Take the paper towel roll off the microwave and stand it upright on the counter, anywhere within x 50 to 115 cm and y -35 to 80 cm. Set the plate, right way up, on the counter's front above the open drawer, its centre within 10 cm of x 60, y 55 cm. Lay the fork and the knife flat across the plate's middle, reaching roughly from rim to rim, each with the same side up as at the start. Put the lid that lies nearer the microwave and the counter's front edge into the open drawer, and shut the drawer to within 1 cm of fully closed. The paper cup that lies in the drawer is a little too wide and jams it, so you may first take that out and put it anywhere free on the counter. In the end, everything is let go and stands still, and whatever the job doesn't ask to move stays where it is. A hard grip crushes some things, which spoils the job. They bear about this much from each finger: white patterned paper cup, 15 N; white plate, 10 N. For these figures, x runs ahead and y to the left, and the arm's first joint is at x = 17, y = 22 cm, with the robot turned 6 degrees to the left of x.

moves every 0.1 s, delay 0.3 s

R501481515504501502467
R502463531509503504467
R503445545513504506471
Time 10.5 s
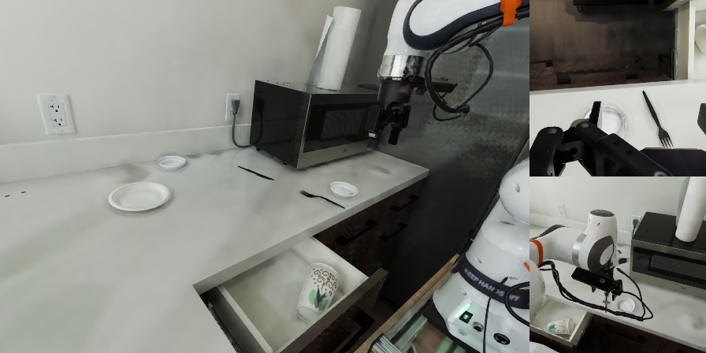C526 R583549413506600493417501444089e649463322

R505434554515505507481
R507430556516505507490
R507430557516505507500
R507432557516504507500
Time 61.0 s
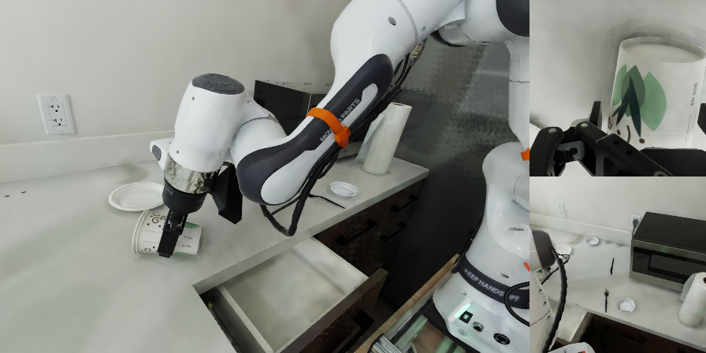C526 R459595359471594517504519402089e577473356

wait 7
R504484497
R509467494
R515451492
R521442489
R510445505498500497462
R497452521496500495462
R484469535495500494465
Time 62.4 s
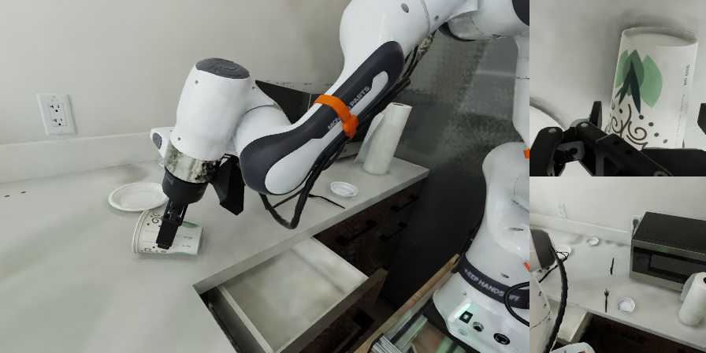C526 R459587358469593518503519402089e581471356

R473483540494500494475
R467494536494499494485
R462502531493498495494
R458506529493498495500
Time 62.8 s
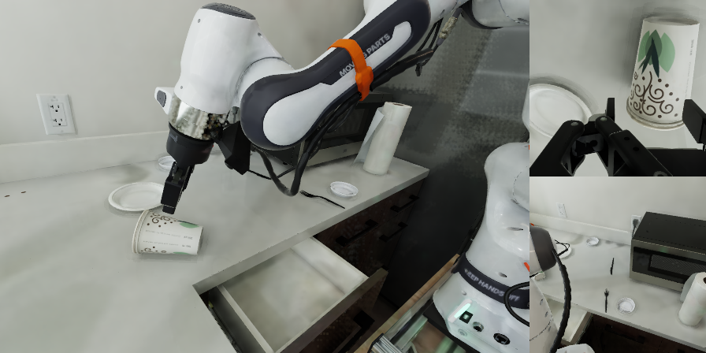C526 R460571365471594517500517402061e587466357

R457508528493498495500
R456509530492499495500
R456509530492499495500
R456510530492498496500
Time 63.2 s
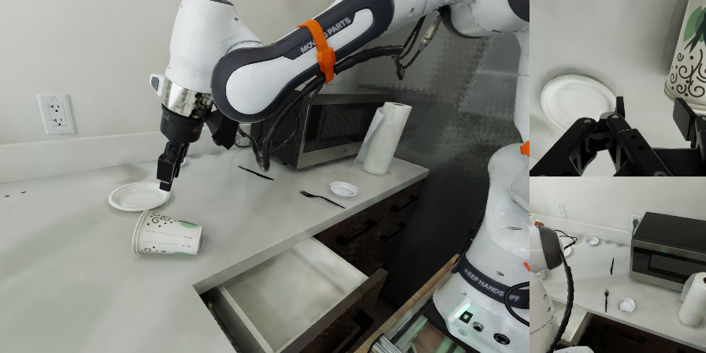C526 R453569377474596514499514401050e582470361

R456514530492498496500
R456519528492498496500
R458521526492498496500
R465519517493498497500
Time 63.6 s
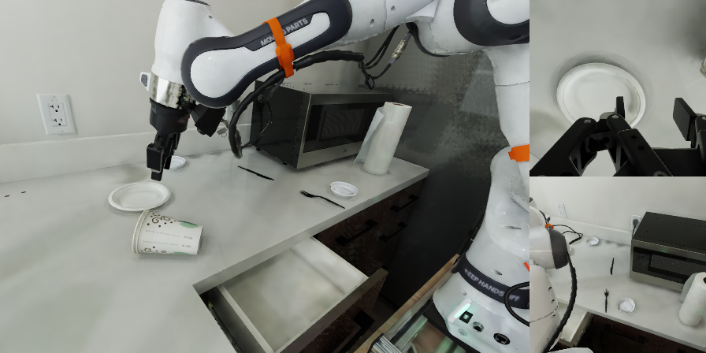C526 R444570388478597510498510401050e574479366

R469520512493498498500
R473520508494497499500
R477519506494497499500
R480517505494497499500
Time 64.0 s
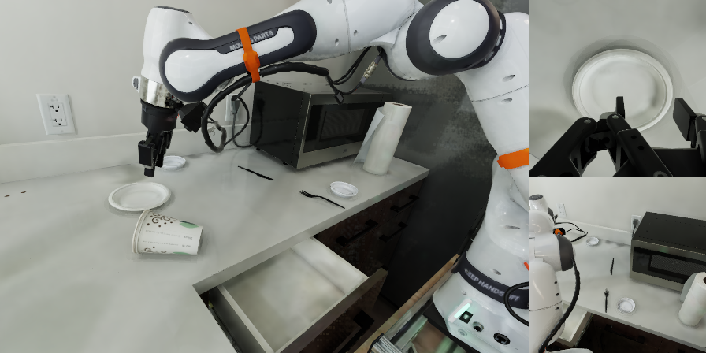C526 R437573397481598507497507400050e566489371

R482515503494497499500
R484513502495497499500
R485512500495497499500
R487512499495497499500
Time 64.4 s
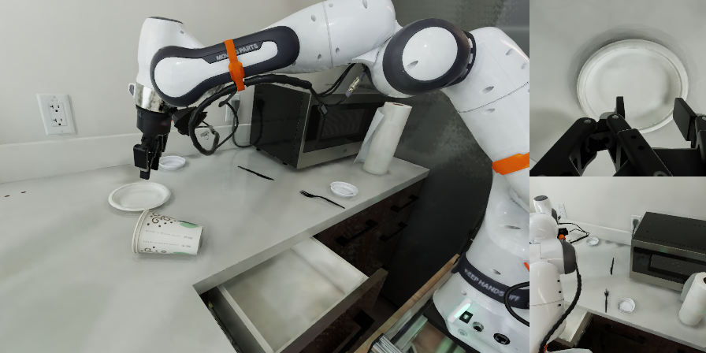C526 R433578401482598506496505400050e561497373

R487512499495497499500
R488512499495497500500
R490510497496497500500
R492508495496497500500
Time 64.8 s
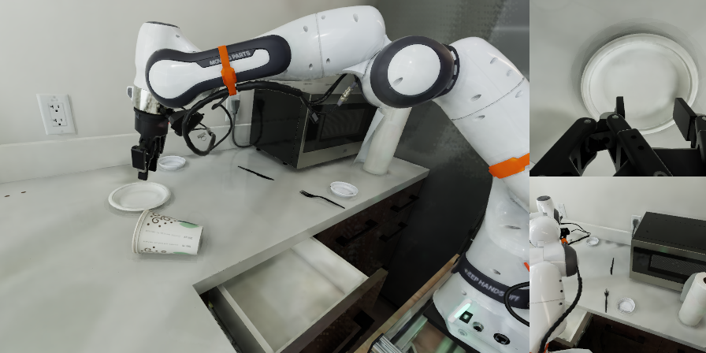C526 R430580404483598504496504400050e558503374

R494507494496497499500
R495505493496497499500
R495505493496497499500
R495506492496496500500
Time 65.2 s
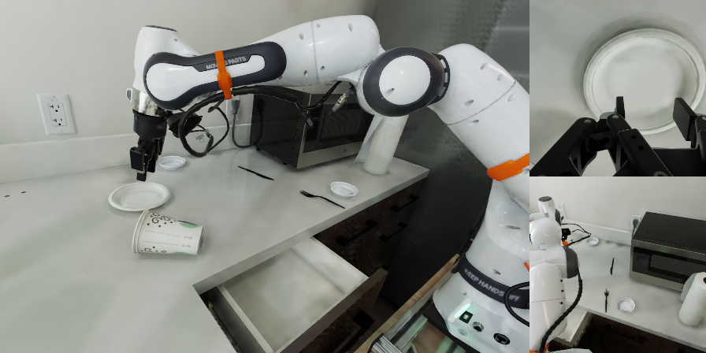C526 R429582405482598504495503400050e557507375

R494504494497497500500
R494500498
R495496500
R496493501
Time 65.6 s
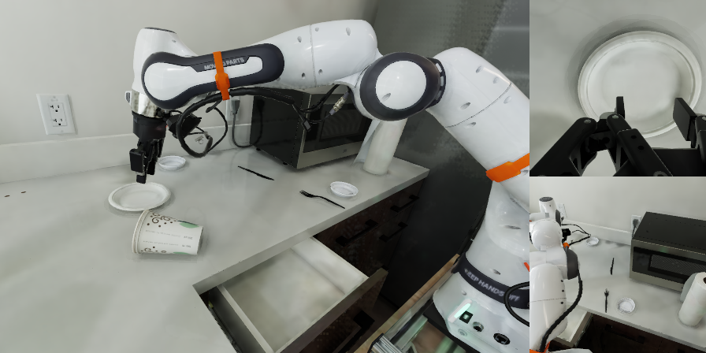C526 R429583404484599501497500400050e556509375

R498494500
R499496499
hold
hold
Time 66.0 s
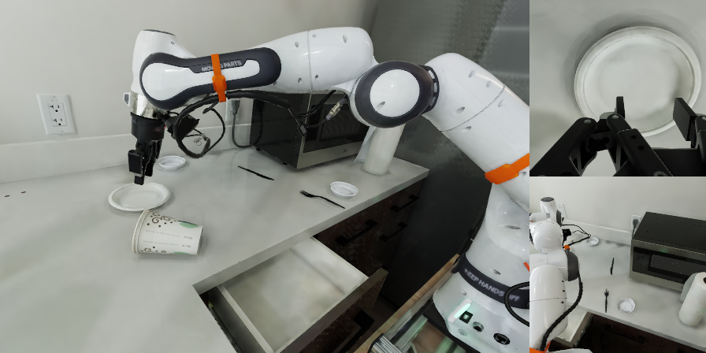C526 R428583403483599499499499400050e555512375

R502502501
R502502501
R502501502
R502501502
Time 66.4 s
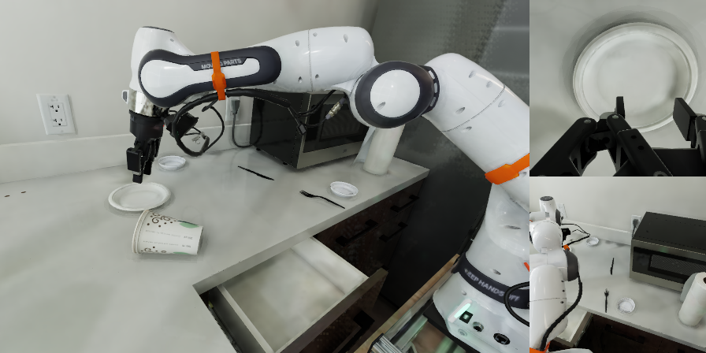C526 R427582403483599499499499400050e555512375

R501501502
R501501502
R501501501
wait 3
R502515501
R504529503500501501500
R504537504
R502539504500502501500
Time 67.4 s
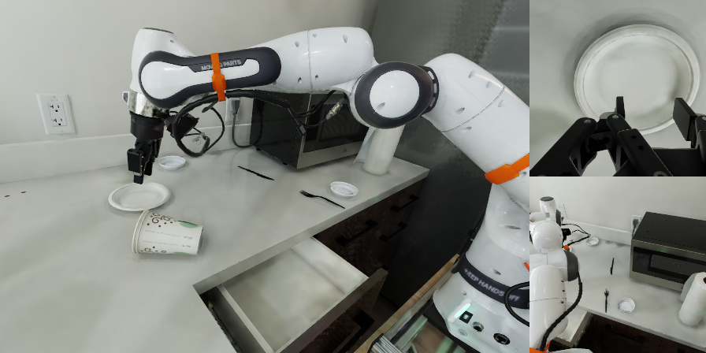C526 R428583403483599499499499400050e555512375

R499536503
R504524501
R510514500
R518505500
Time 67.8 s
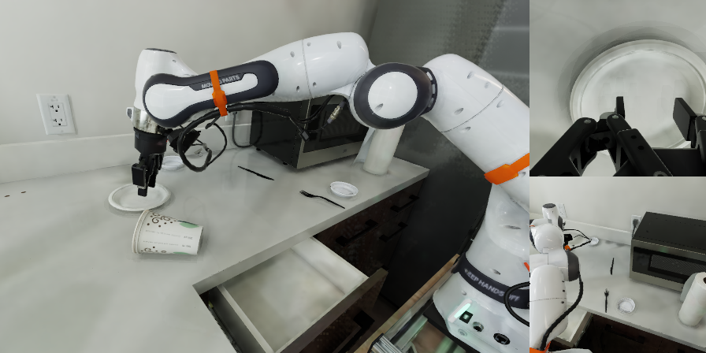C526 R429592404484599500498499400050e555513376

R527497500
R541497499
R552497497500501498500
R550497494
